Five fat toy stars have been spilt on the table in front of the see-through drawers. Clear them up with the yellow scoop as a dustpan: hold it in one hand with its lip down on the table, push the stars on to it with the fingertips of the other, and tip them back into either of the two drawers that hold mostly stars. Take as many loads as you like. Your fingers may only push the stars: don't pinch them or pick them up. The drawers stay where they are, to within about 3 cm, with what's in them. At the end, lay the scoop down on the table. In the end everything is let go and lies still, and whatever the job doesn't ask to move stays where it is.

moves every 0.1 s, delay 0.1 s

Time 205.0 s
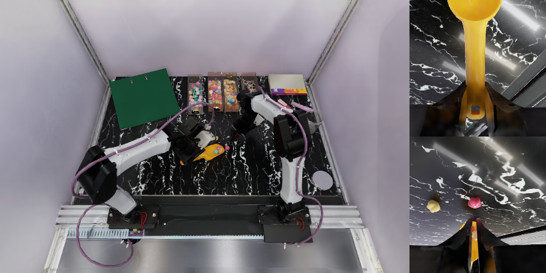C559 R531724381481598489559502420005 L482713351526595516554500416022

R503522499497508499500 L502506499494500510490
R501526497497505499500 L499506497494499511490
R499524498498504499500 L495507494495499510490
R497520499499503499500 L492507491496499508490
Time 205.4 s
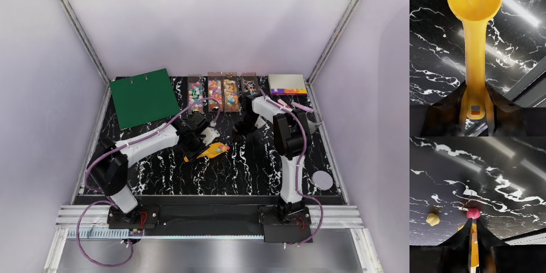C559 R532729381482597487554499416005 L485713354522597514554499416022

R496515498 L492506491497499507490
R495512496 L493506492497499506490
R496511495 L493506492497499505490
R497509495 L494505493498499505490
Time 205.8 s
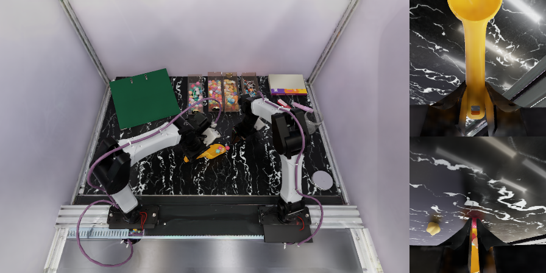C559 R532733381482598487553499415005 L484714354520597512553500415022

R497507496 L494504492498499505490
R497506496 L494504492498499505490
R497506495 L495504493498499504490
R497506495 L496504495498499503490
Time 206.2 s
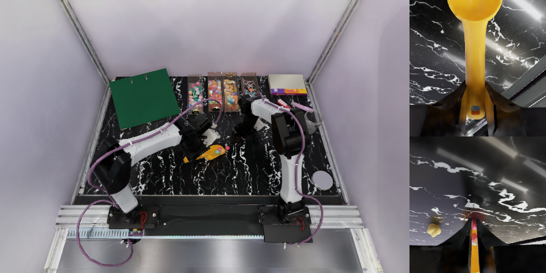C559 R532733381482598488552499415005 L484714353518598511553500415022

R497506495 L497503497
R497504496 L498502499
R498502498 L498501499
L498501499
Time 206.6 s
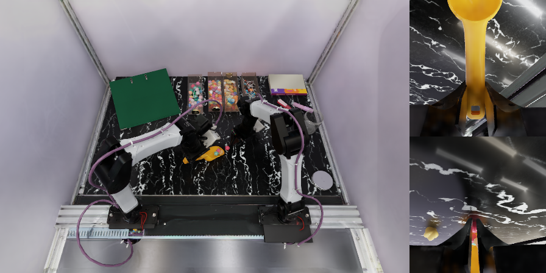C559 R531735380482597487552498414005 L483715352517598511554500416022

L498501499
L498501499
hold
hold
L499501499
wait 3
R499500499 L499501499
R496500497500498500500 L499502499
R493501496 L499502498
R491500495500496500500 L500503498
R490500494500496500500 L500503498
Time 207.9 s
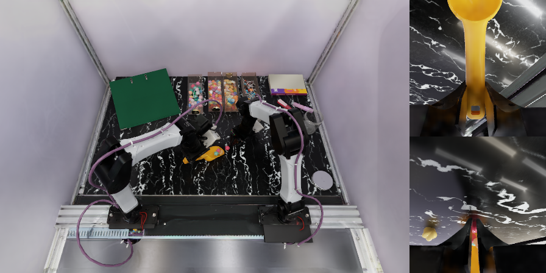C559 R530735379482597486552498415005 L483715352517598511554500416022

R490500495500496500500 L500503498
R491500495500497500500 L500503498
R492500496500497500500 L500503498
R495500497 L500503498
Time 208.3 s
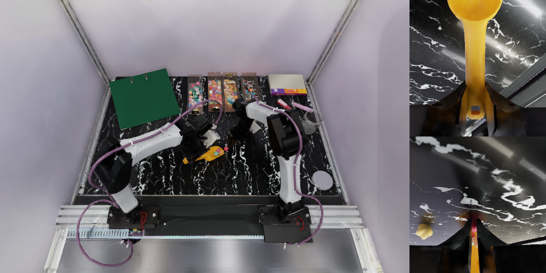C559 R527735377483597486556498417005 L483715352516598511554500416022

R497500499 L500503498
L500503499
L500503499
hold
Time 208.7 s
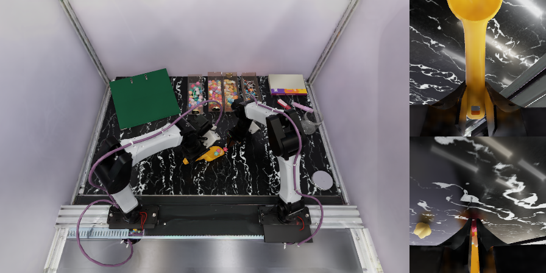C559 R526735377483597486556498417005 L483715352516598511554500416022

hold
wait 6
R498500500
R496499499501498501500
R494498498
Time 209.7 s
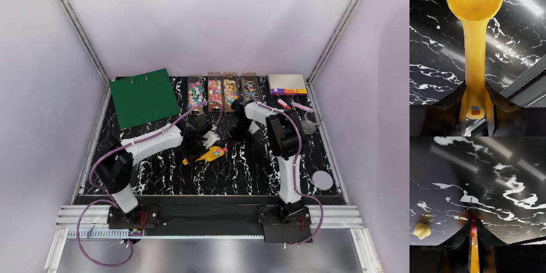C559 R526735377484598485557497418005 L483716352516598510554500416022

R494497497501498501500
R494496497501498501500
R494494498502498501500
R494492498502498501500
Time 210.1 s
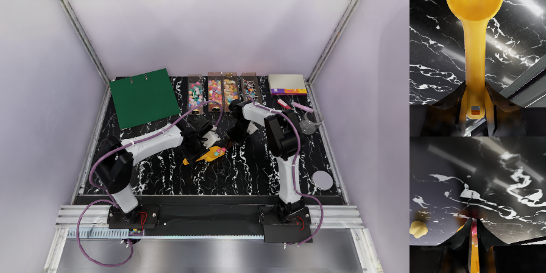C559 R524735376484598485559497419005 L483716351516598510554500416022

R494491498502498502500
R494490498503498502500
R494490498503498502500
R493489498503498502500
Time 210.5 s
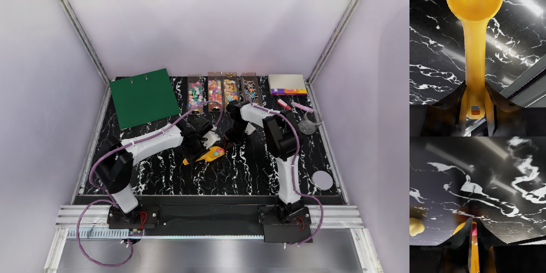C559 R523735374484598485561497420005 L483716351516598510554500416022

R493489498503497502500
R492488497503497502500
R490487496503496502500
R488485495504496503500
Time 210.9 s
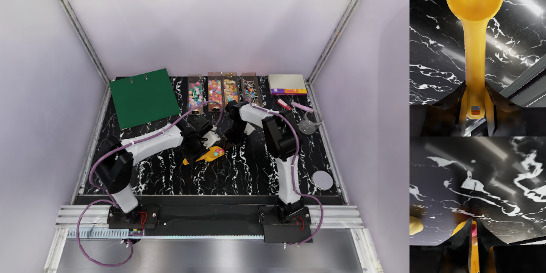C559 R522735374485598485561497421005 L483716351515598510554500416022

R486484494504496504500
R488479495503496504500 L501495501
R491474497502497504500 L502491502
R502468504502498505500 L502485502502500498490
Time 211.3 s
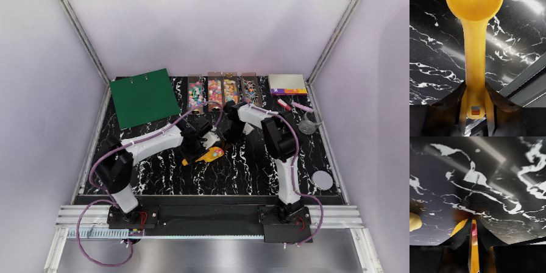C559 R521735373487598486563498423005 L482716351514599509554500416022

R511461511502498505500 L502479502503500497490
R521462518503499505500 L498481499504500494490
R528465522504500504500 L493482497506500491490
R526472518504500503500 L491487495507500490490
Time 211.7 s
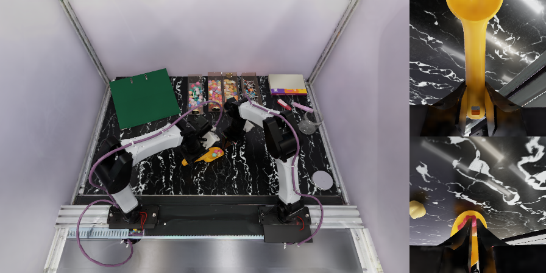C559 R522730375485598485565498424005 L482715350515598509554500416022

R519477512503499503500 L491494496507500490490
R509479507504499502500 L498495502506500491490
R504481506504499502500 L502495507505500493490
R502482505504500502500 L505493509505500494490
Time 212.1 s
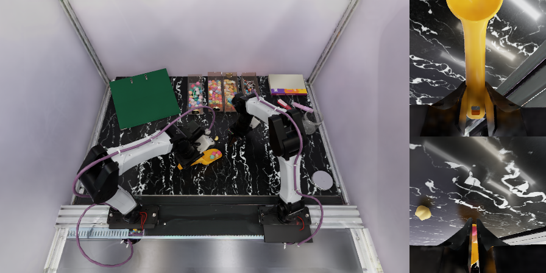C559 R528728378484598485565498424005 L479715346520597512554499416022

R503482506504500502500 L504491509505500495490
R503482507504500502500 L503492507504500496490
R503482507504500502500 L502492506504500496490
R501483506504500502500 L501492505503500497490
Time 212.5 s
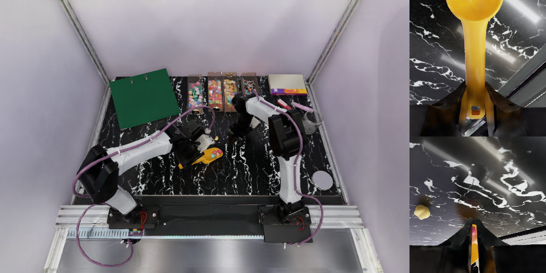C559 R528728378484598484565498424005 L479715347522597513553499416022

R501486504504500502500 L501494504502500498490
R502491503 L501497502
R502498502
R501503500
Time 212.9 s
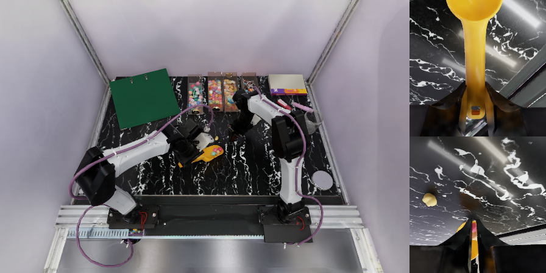C559 R528723379483598489566503425005 L480713348524596515553500415022

R500504499
R499504499
R499504499
R499504499
R500504499
R500504499
R500504499
R500504498
R500504498
R500504498
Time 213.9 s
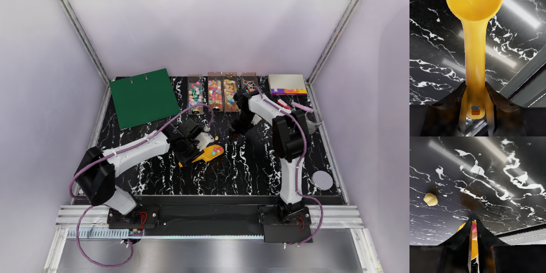C559 R528723379482598489565503424005 L480713349525596516553500415022

R501504498
R501503498
R501503498
R500503498
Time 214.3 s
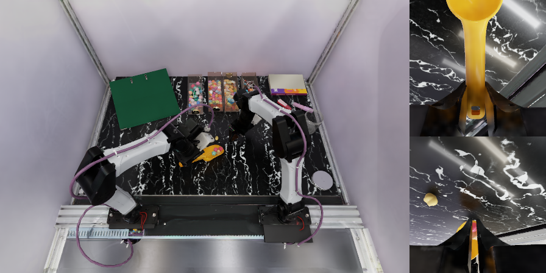C559 R528723379482598489565503424005 L480713349525596516553500415022

R500503498
R500502499
hold
hold
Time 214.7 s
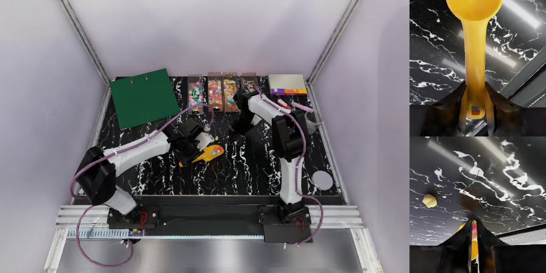C559 R528724379482598488565503424005 L480713349525596516553500415022

R496501507499504500500 L491501509500501500490
R492501514498508499500 L483503519500503500490
R485501529498515499500 L470505536500506500490
R479497543499521500500 L462507548500509501490
R479497542500522500500 L467505547499511504490
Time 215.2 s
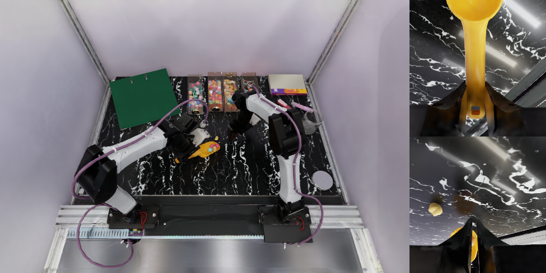C559 R526726383483598487560499420005 L474714356525596515554499416022

R482501534499521500500 L476503539497512506490
R489507519498515500500 L491500520495512509490
R493511510499510500500 L499498505493509510490
R495511506500505500500 L500499496493506510490
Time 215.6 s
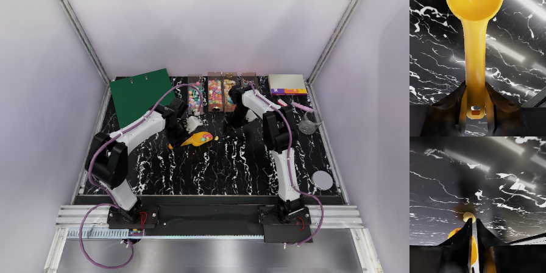C559 R522730392482598488546497411005 L468715370521597513549501413022

R495511506502503501500 L498500492494504510490
R493510504 L495502491496502508490
R492511501 L493503492497501507490
R491507501 L493502494498501505490
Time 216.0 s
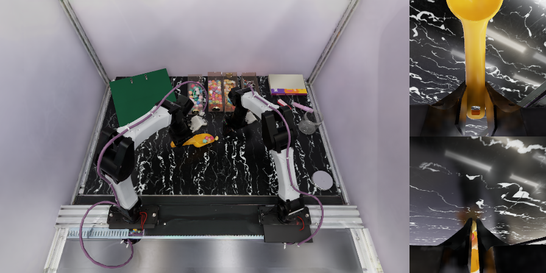C559 R522733392482598488543497410005 L469714370516598507546499411022

R491505501 L494502495498501504490
R491502501 L495502496499501504490
R493502501 L495502496499501504490
R494501501 L496501497499501503490
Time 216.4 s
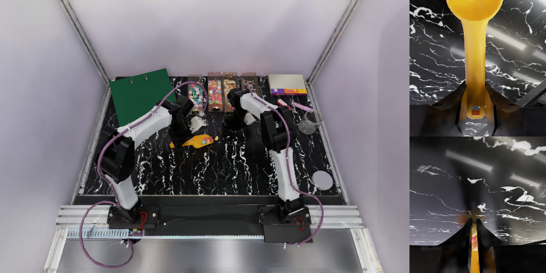C559 R521734392481598488543498410005 L468714370514599507546499411022

R495501501 L497501497
R495501500 L498501498
R495501500
R496500500
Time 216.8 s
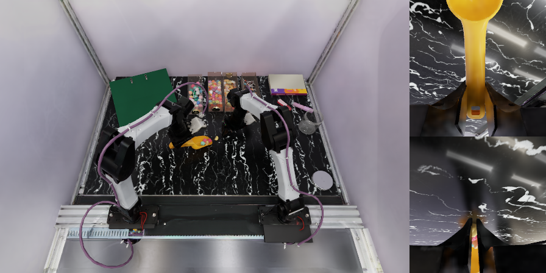C559 R520734393481598489543498410005 L467715369513599506545500411022

R497500500
hold
hold
hold
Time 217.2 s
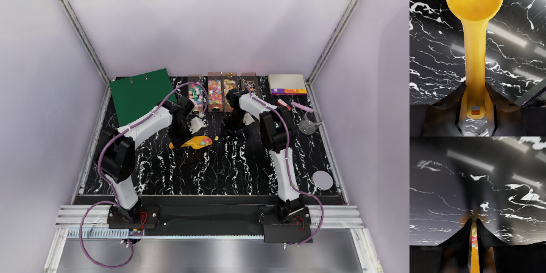C559 R519734393481598489543498410005 L467715369513599506545500411022

hold
R498501499
R495501498499499499500 L501501499
R492501496499498500500 L501502499
R489501495500497500500 L501503499
R487499496501496500500 L501503499
R487499496501496500500 L501503499
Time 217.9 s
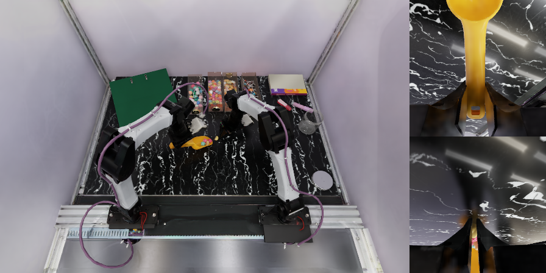C559 R517735391481597488544497410005 L468715369513599506544500410022

R488499497501496500500 L500503499
R489498498501497500500 L500504500
R490498499501497500500 L500504500
R490497500502497500500 L500504500
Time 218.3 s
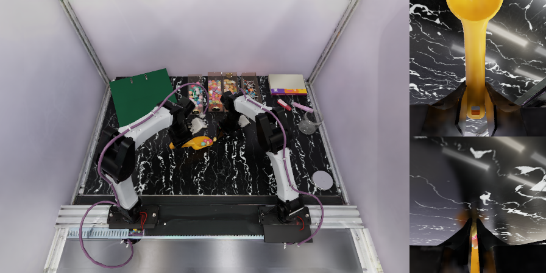C559 R514735389481597487547497412005 L468715369513599506544500410022

R491495500502497500500 L500504500
R491494501503497500500 L500504500
R491492501503497500500 L500504500
R491491502503497500500 L499503500
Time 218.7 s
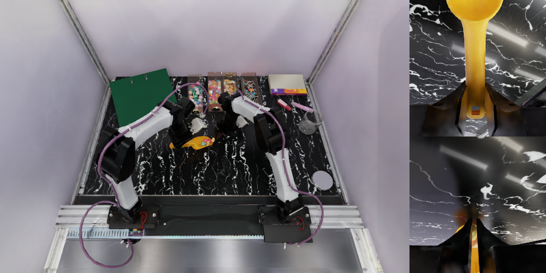C559 R512735387481597486549497413005 L468715369513599506544500410022

R491490503504497500500 L499503499
R491490503504498500500 L499502499
R491489504504498501500 L499501499
R490489504504498501500
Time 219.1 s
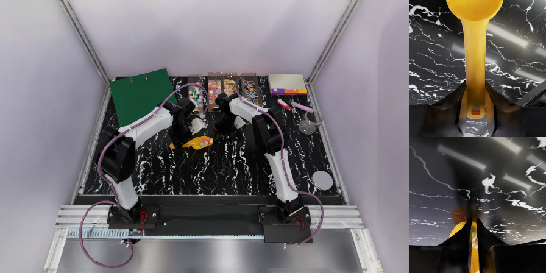C559 R510735386482597486551497414005 L468715369513599506544500410022

R488488503504497501500
R486487502505496501500
R484485500505496502500
R484484499504496502500
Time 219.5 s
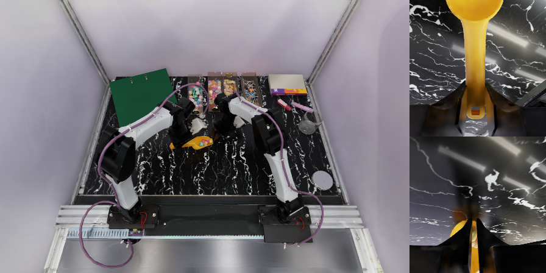C559 R509735386483598487552498415005 L468716369512599506544500410022

R487479500504496503500 L500496499
R488473501504497503500 L500492500
R498462506504497503500 L500484500500500498490
R507450512504497504500 L500476500501500497490
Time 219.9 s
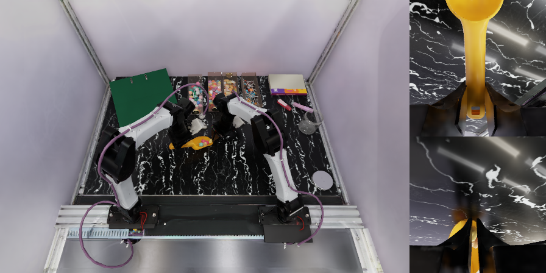C559 R508735386483598487553498415005 L467716368512599506544500410022

R519444518504498504500 L496475497503500492490
R530443520504498503500 L493476495507500487490
R534452518503499502500 L488484494510500481490
R532460514503498501500 L487491495513501477490
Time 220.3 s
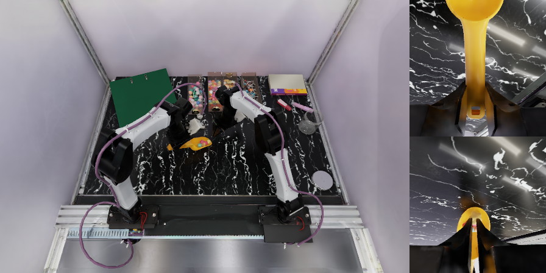C559 R511726390481597488554500416005 L465714366514599505546498411022

R520469507503497501500 L495497502514503478490
R510474503503496501500 L503500508514504480490
R505477503504497501500 L511496513512505484490
R503478504505497502500 L513491514511505488490
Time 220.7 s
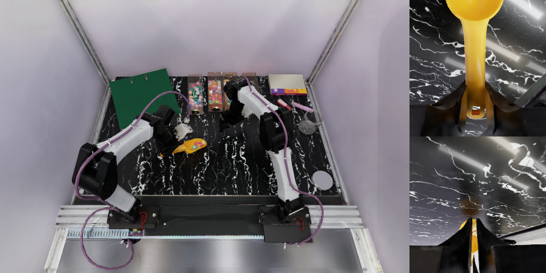C559 R517722392481597487553499415005 L459717361527596510548496412022

R503479505505498502500 L513485515510504490490
R503480505505498502500 L511484512509504492490
R502480504505499501500 L509485509508503493490
R501482504505499501500 L507485508507503494490
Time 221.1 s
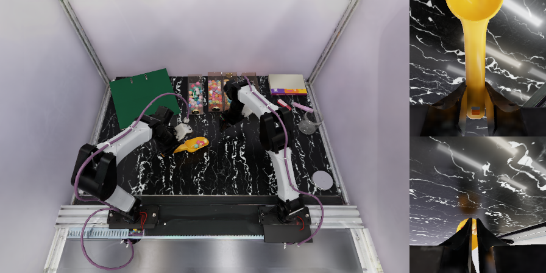C559 R517721392481597487555499416005 L460718363532594513546497412022

R501486503504500501500 L506487507506502495490
R501493502 L504491505504502497490
R502501501 L502497503
R502505501 L501499502
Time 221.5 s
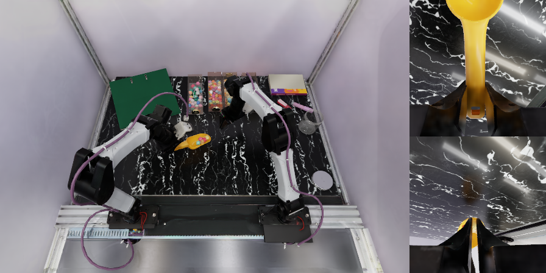C559 R517715393480597491556504417005 L462715364537591517544499410022

R502506501
R501506500
R501505500
R501505500
R501505499
R501505499
R501505499
R501505499
R501505499
R508502495499497498500 L499493505500498500490
R515499491500495497500 L498486508
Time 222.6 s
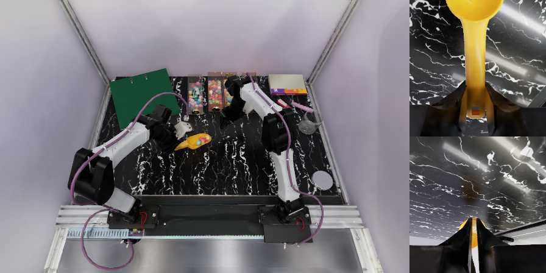C559 R517715393480598491555504417005 L462715365537591518544500410022

R534492483502488493500 L495475517499495501490
R549483476505483491500 L491471520497493502490
R565466472511477489500 L488475526495490503490
R574454469515472489500 L485481528493488504490
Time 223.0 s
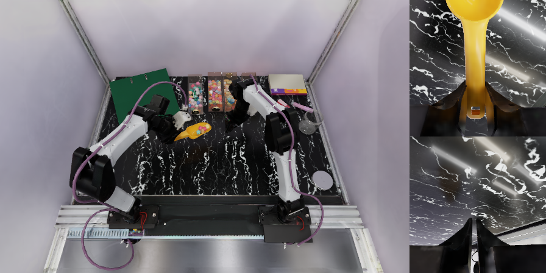C559 R527718388487598487562498422005 L462705373538589524547503412022

R580453467517469488500 L483492533491486504490
R582458467517466487500 L482500537491484505490
R577467469516467487500 L482505540491482505490
R571472472515468488500 L482505542492482505490
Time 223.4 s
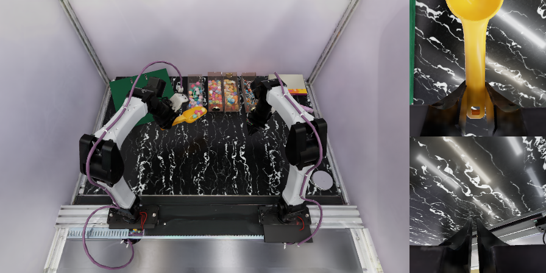C559 R550704377497600499579502439005 L459699388535590527557502418022

R554479482513473490500 L484505542493482504490
R540484489511478492500 L485504542493482504490
R522492498508484495500 L486507537493483504490
R511498502505489497500 L487510533492484504490
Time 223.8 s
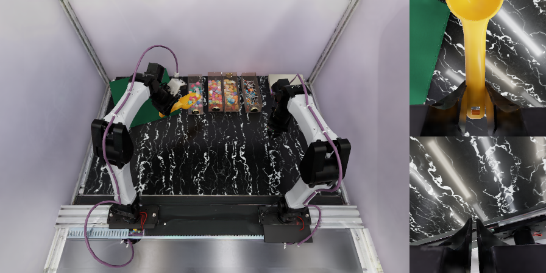C559 R568697369504599510592501460005 L456698408529591530570501428022

R505499504504494498500 L488513522492486504490
R502499505504496498500 L489514515492488504490
R502499505504498498500 L491514503493491504490
R502499505504498498500 L493511498494493503490
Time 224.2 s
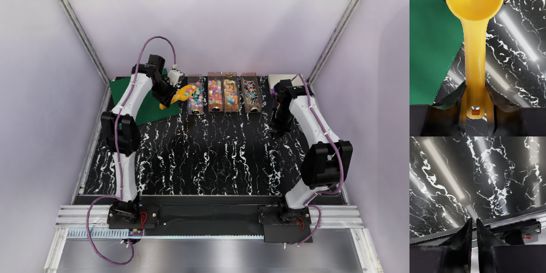C559 R569697369504599510593500464005 L454701417526592530576500435022

R501499504504499499500 L496507493497494509490
R500498503503499499500 L499504492500494514490
R500497502 L501502492502494520490
R500498501 L505500491504494523490
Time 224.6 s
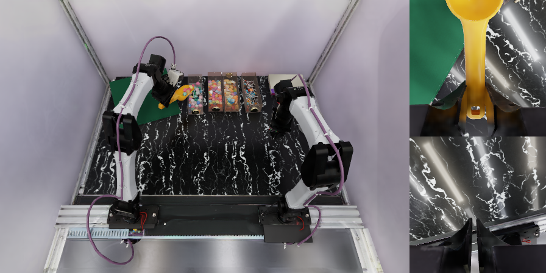C559 R569697370505599513594500465005 L453701417519593531578505438022

L507498491506494526490
L503496492508494528490
L499495494509493529490
L497495495509493529490
